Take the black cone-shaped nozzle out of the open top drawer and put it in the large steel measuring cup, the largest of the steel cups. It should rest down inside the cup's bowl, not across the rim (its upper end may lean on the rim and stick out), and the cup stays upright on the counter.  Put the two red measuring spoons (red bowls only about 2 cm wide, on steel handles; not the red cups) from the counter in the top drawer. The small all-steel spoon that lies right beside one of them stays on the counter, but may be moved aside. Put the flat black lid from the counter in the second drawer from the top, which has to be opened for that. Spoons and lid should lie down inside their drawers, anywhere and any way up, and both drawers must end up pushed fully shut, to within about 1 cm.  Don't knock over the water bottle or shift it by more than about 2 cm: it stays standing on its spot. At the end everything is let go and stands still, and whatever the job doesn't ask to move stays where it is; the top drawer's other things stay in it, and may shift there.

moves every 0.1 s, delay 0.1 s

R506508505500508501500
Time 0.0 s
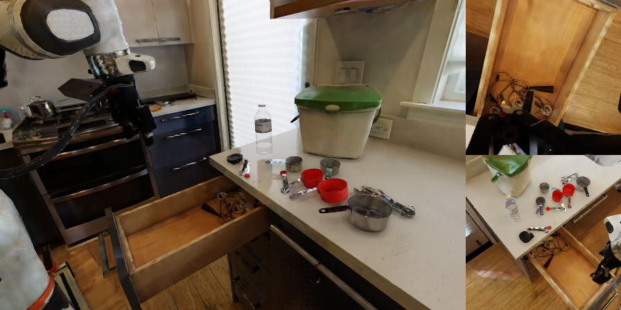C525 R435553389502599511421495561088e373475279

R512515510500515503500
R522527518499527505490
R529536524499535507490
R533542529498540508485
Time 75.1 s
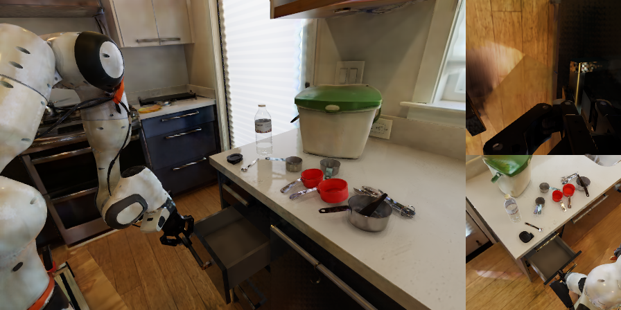C525 R444658406527595513580470553015e413499380

R476501485497501504490
R485501491498501503490
R491501494498501502490
R495501497
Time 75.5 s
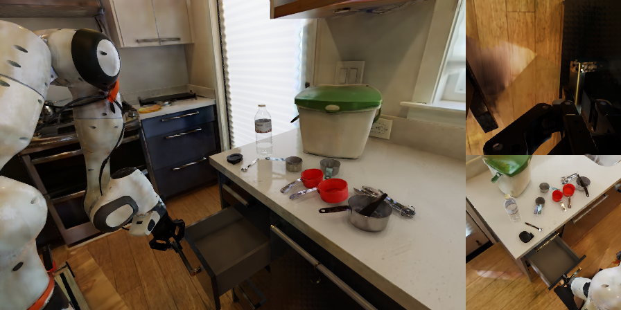C525 R438658402524596512580474553015e412498380

R497501498
R497501498
R497501498
R497501498
R497501498
R498501499
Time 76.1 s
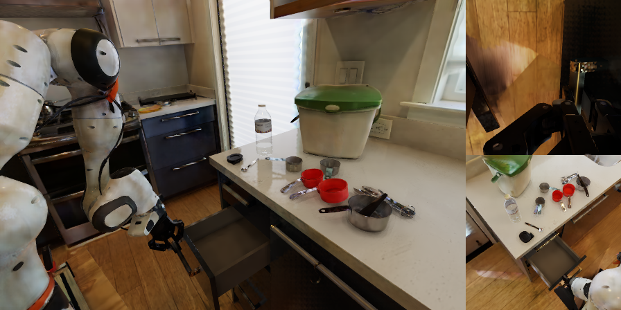C525 R437658401524597511581474553015e411498380

hold
hold
hold
R502501501
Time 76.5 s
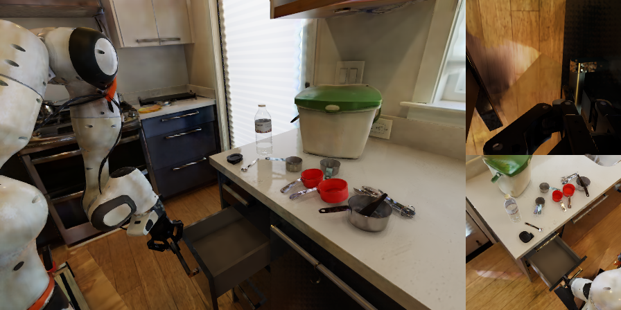C525 R436658401523597510581476553015e411497379

R502501501
R502501501
R502501501
R502501501
R502501501
R502501501500500500514
R502501501500500500512
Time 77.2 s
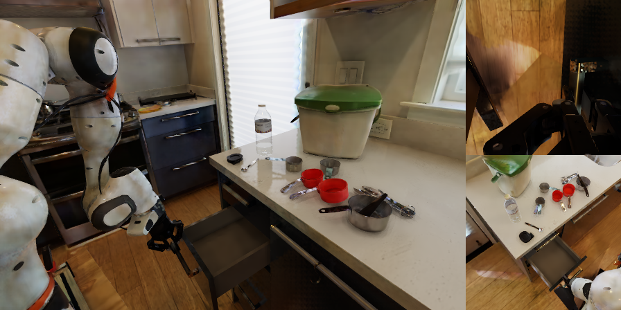C525 R436658401523597510581476553015e411497379

R502501501500500500512
R504499503
R505498503
R505499502
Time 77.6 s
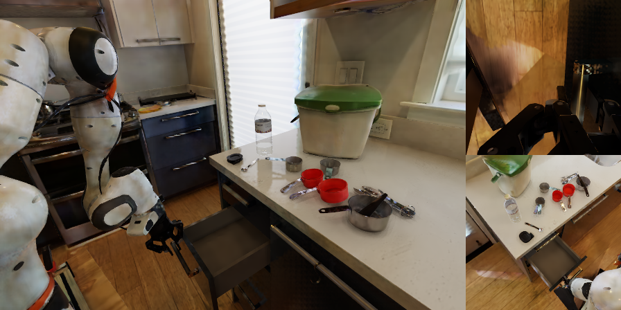C525 R436658401521597509582477553028e411497379

R505499501
R504499500
R504499500
R503499500
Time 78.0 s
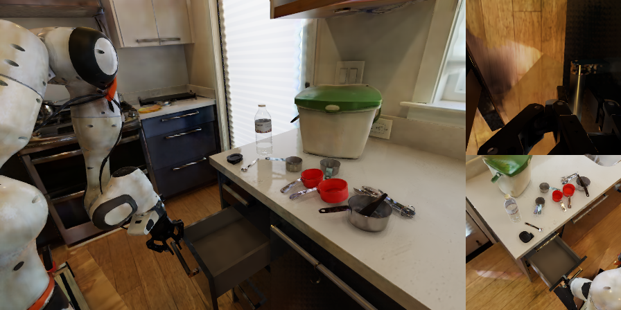C525 R436658401522597509582477553028e411497379

hold
R496489497
R491479495
R489453494505492506500
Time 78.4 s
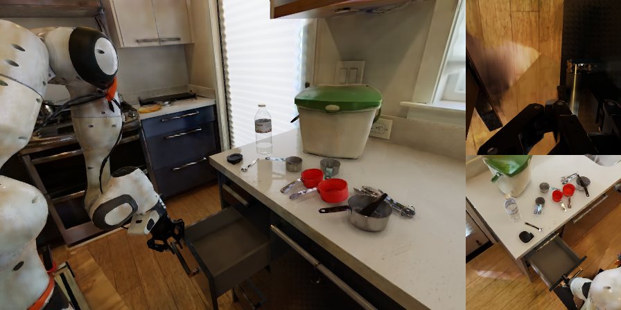C525 R437657401523597510581476553028e413495377

R487429495509483512500
R502413499506474512507e519415396
R524404498501470508507e497414384
R539404498497467504513
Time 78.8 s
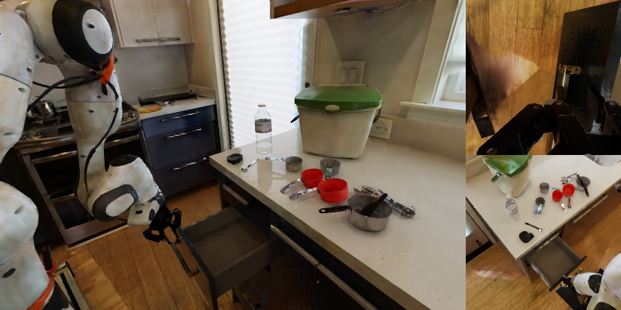C525 R436644404512598518573479565032e417484365

R539408502495466501507
R538414505494466500513e469460412
R540421507493466499507
R543425510493466499513
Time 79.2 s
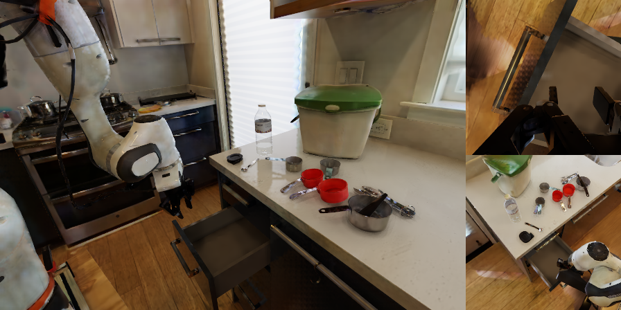C525 R451619407505598518548482586047e413468338

R545429513493465499507
R547434520493464499513
R548439527492463499507
R548449539491463500514
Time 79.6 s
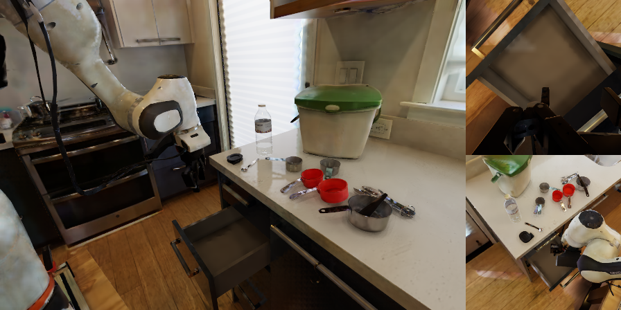C525 R465597413502599515514485598062e409464328

R548458549491462500508
R547473561491463500514
R547485570490463500507
R543497571490467500513e539534572
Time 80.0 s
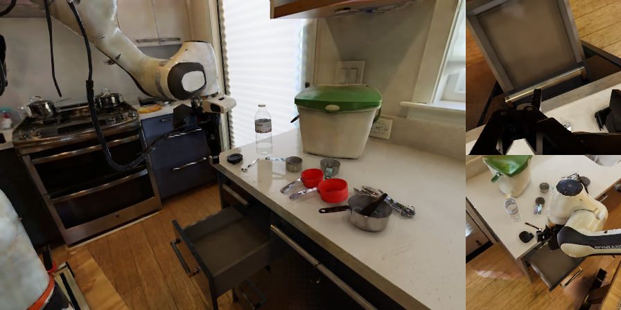C525 R479581426500600510476490597078e413466333

R538503571491470500507e536539573
R529506560492476500507
R521505550493481500500
R512503532495488500500
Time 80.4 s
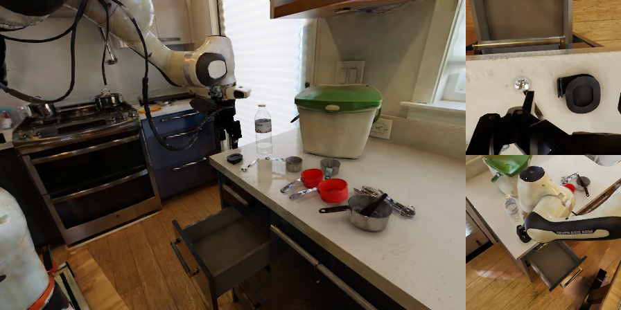C525 R489580443500600504449496586088e422474348

R506501519496494500500
R502500509496497501500
R498500504496499501500
R497500502497499501500
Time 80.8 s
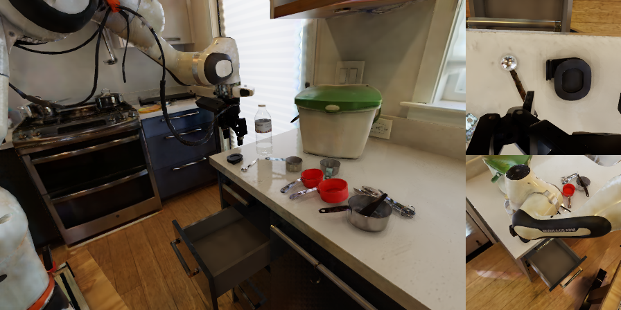C525 R492581449500600502443498582088e425478354

R496501502
R496501502
R497501502
hold
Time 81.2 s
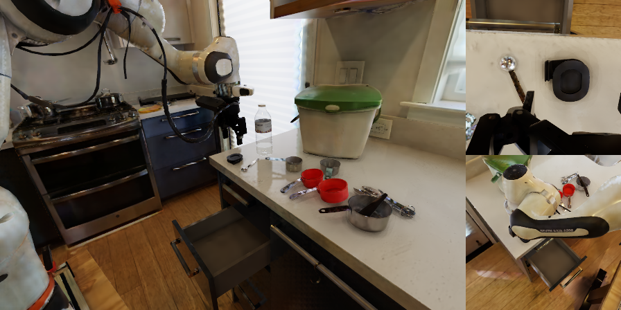C525 R492580450499600501442499582088e425479355

hold
hold
hold
hold
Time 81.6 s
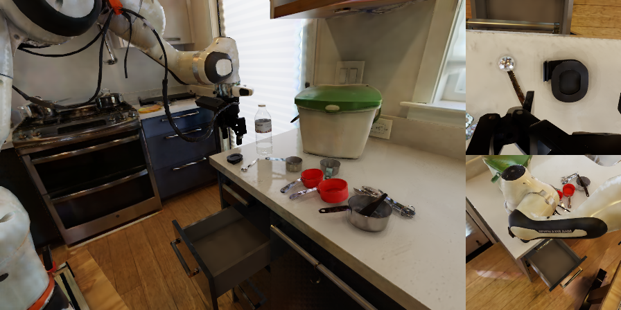C525 R491581450499600500442499582088e425479356

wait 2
R499511500
R497522501
R497533501
R498541502
R498541502
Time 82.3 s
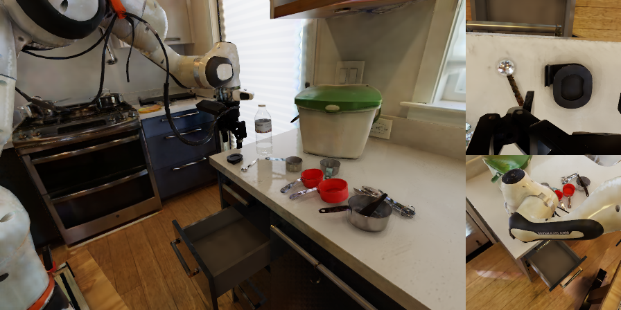C525 R491586450498600498442500582088e426481358

R498538502
R498529503
R498522503
R497512503
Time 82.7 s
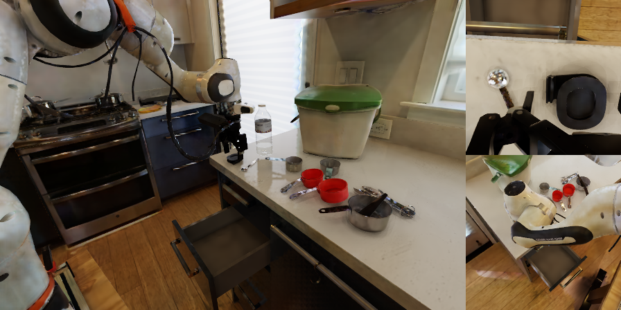C525 R492596449499600497442501582088e428484361

R497506503503501499500
R496503503503501500500
R496502503503501500500
R496502502
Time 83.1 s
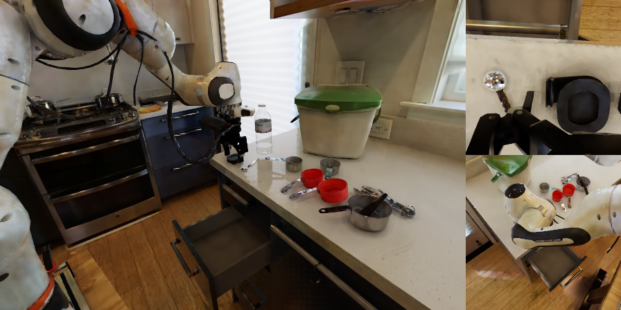C525 R492598450499600497442502582088e428484362

R496502502
R496502501
R496501500
R497499499
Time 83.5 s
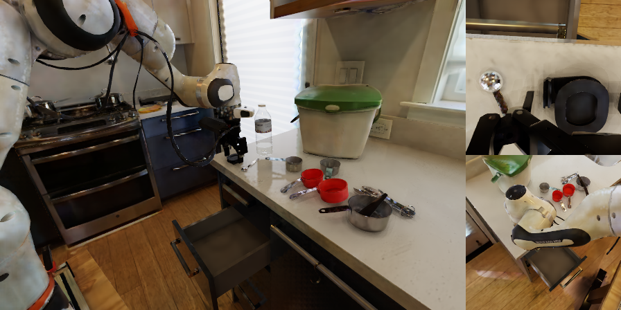C525 R491599450500600499442501582088e428484362

R498497499
R499496499
R499496499
R500498498
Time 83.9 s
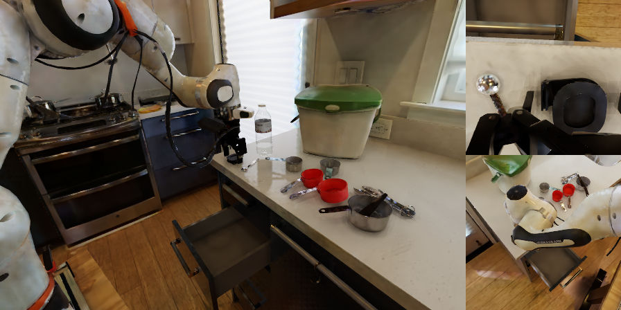C525 R491599451499600500443500582088e428484361

hold
hold
hold
hold
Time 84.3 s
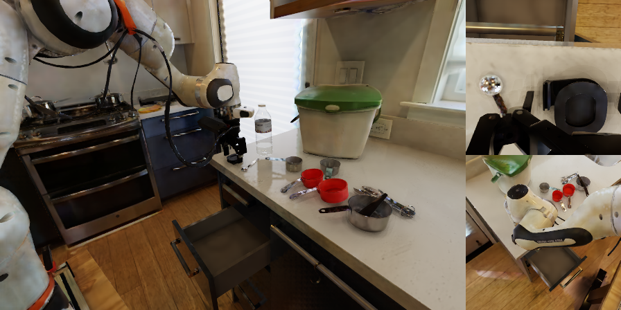C525 R491599450499600500443499582088e428484361

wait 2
R501500501500500500460
R501500501500500500460
R501500501500500500460
R501500501500500500460
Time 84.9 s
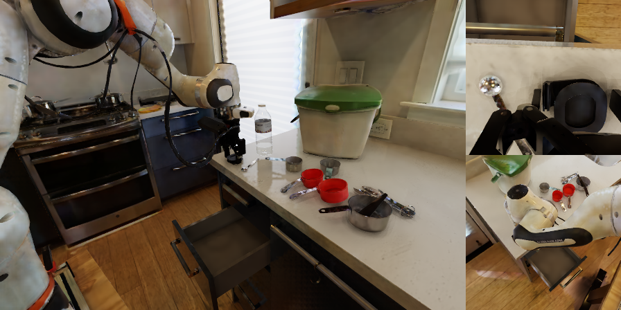C525 R491599450499600500443499582064e428484361

R501500501500500500460
R500500501500500500460
R500500501500500500460
hold
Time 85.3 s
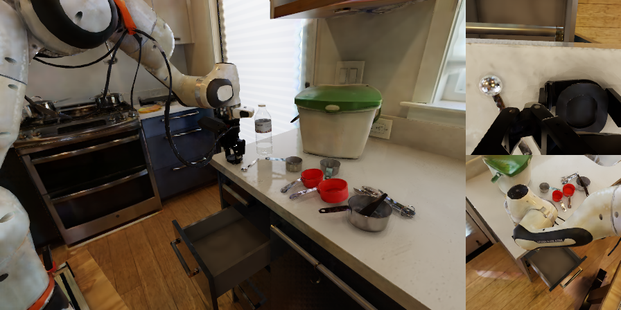C525 R491598450499600500443499582063e427483360

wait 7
R498485498
R495470496
R480460479499499499490
R466454462499499498490
R451468442498499497490
R442483426497499495490
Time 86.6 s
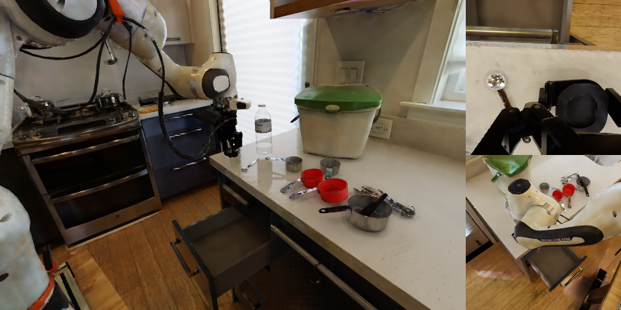C525 R487589448499600502443498582063e424478355

R442508419497498494490
R446526419499498493490
R460548428499498493490
R472562438500498492490
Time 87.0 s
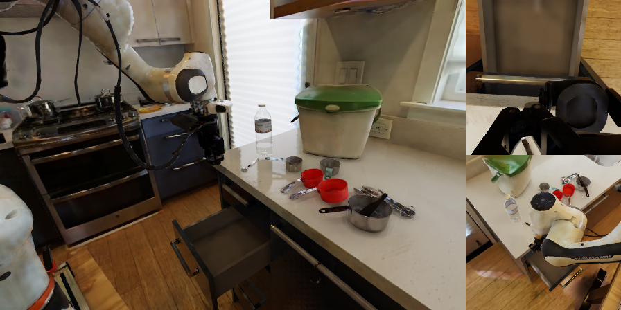C525 R473591429503600499442502581063e416469342

R486573452500498493490
R495578463500498493490
R503582471499498494490
R507586477499498494490
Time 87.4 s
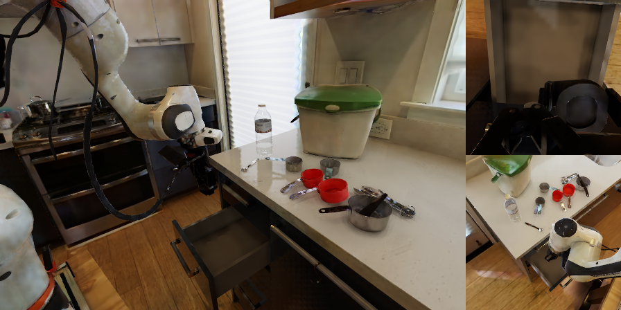C525 R468611415509600500441505581063e416470342

R509589484499497495490
R510591488499497495490
R510592495499498497490
R512592501499498497490
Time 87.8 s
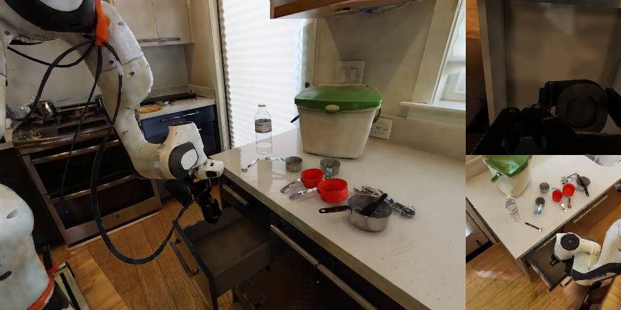C525 R469636409512599500441507580063e424480357

R514588507499498498490
R515584509499498498490
R514571509
R512558509
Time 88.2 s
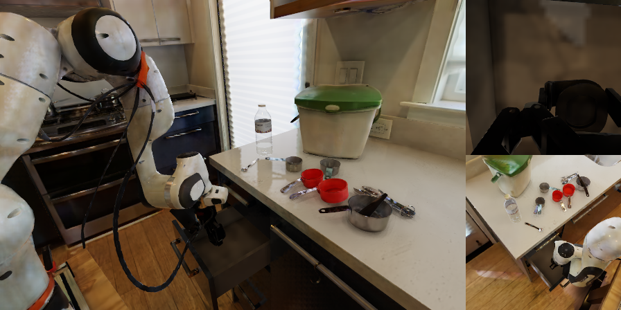C525 R471660409513599499440509580063e431497372

R509543508
R507531507
R505519506
R504510504
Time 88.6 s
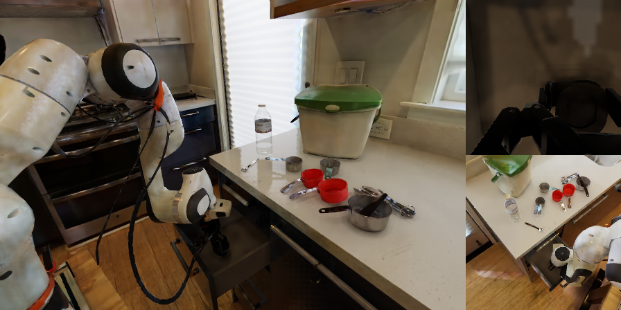C525 R473673410514599498440510579063e434509379

R502505503
R502503502
R501502501
R501502500
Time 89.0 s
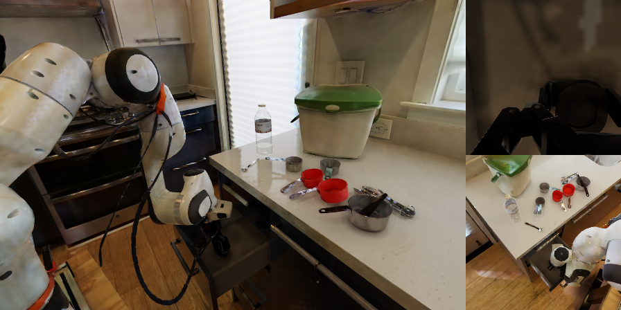C525 R474674411514599498440510579063e434511380

R500503500
R500502500
hold
hold
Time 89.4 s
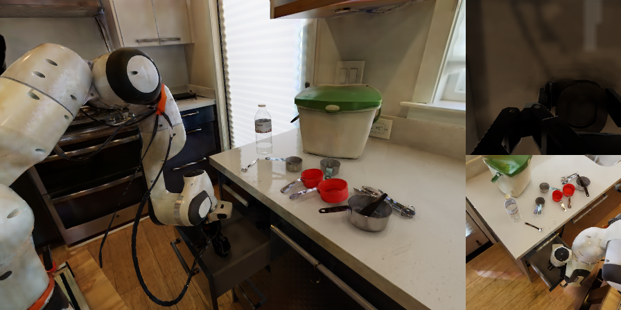C525 R474674411514599499440509579063e434511380

hold
hold
hold
R500500500500500500519
R500500500500500500519
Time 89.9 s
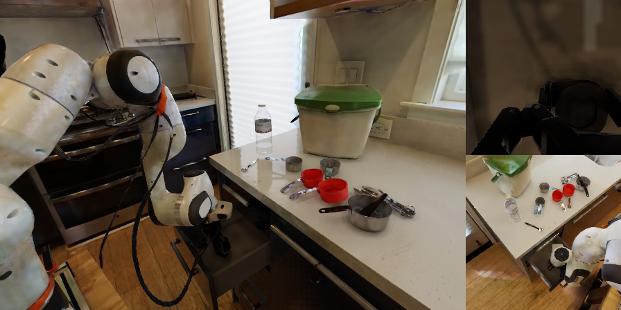C525 R474675411514599499440509579063e434512380

R500500500500500500519
R500500500500500500512
hold
hold
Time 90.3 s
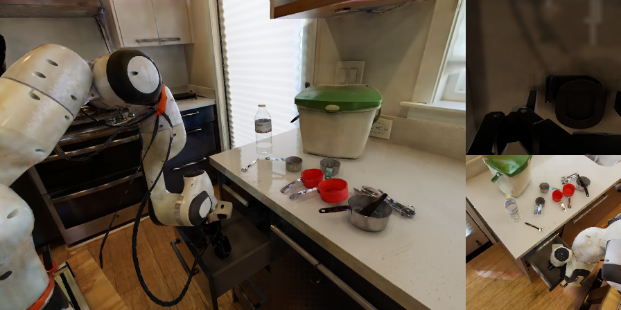C525 R474675411514599499440509579082e434511380

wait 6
R498485499
R497471498
R494447496
R490426492
R480413483
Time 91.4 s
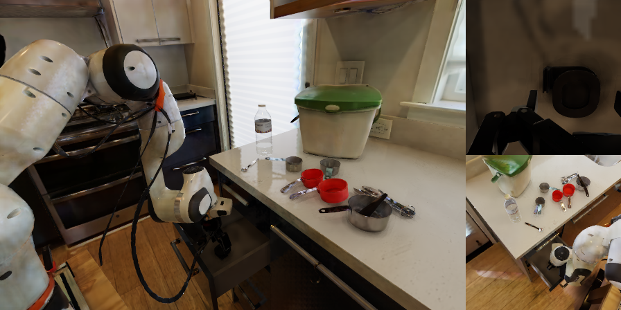C525 R474669413515599501440508579082e433507378

R470408474497500502500
R453417464496501504492
R440428456495502506492
R429446449495503507482
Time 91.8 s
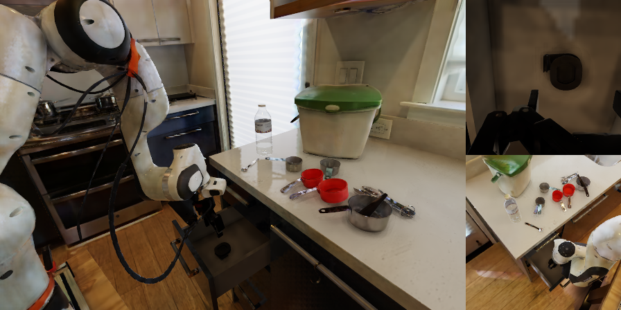C525 R467646409513599501440507580074e426487365

R423459446495504508488
R420475444496505508491
R420486445496505508500
R426504448496505508493
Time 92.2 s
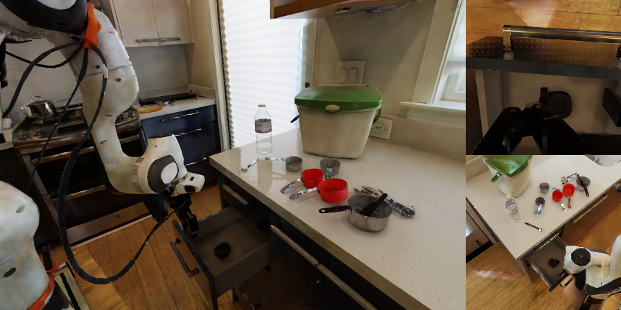C525 R446638396506600496442506581062e418476355

R432518454497505507493
R453536467499504505485
R472551478499503503491
R493560490499503501493
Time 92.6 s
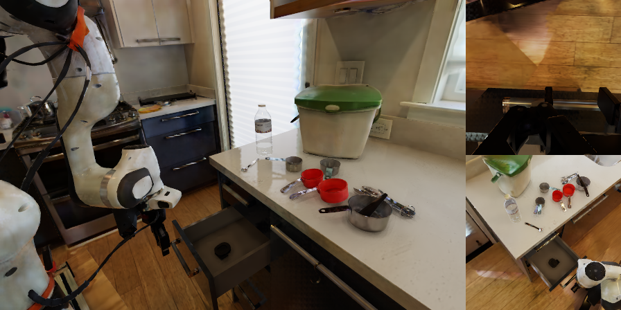C525 R430645385500600495444504583045e417478357

R507565498
R516552506
R521537511
R520521511
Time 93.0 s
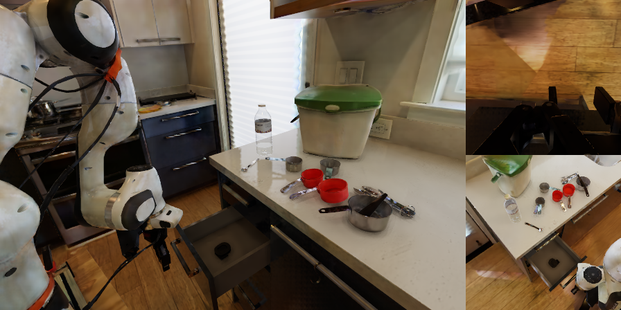C525 R431660385499600494446505584045e422489370

R518509510
R511503505
R506501500
R502501497
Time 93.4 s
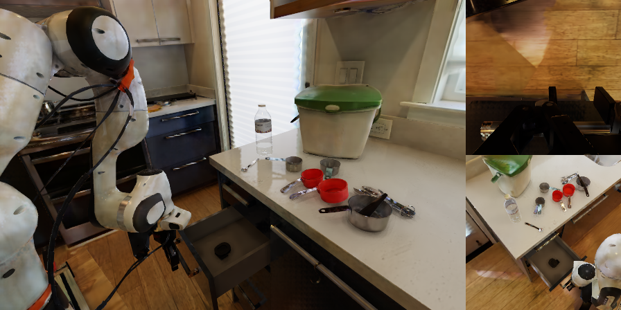C525 R435662389500600495447504585045e425493372

R501501495498498501500
R500501496
R501500497
R501500498
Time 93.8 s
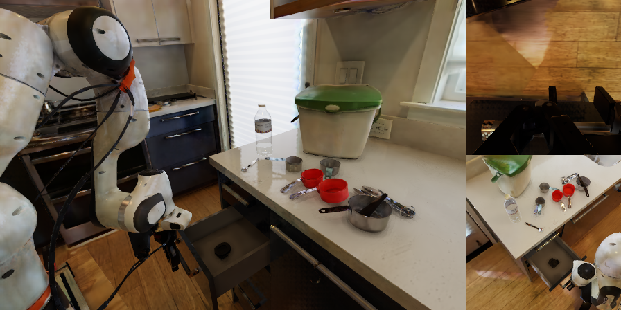C525 R436662388499600494446504584045e425493372

hold
hold
hold
hold
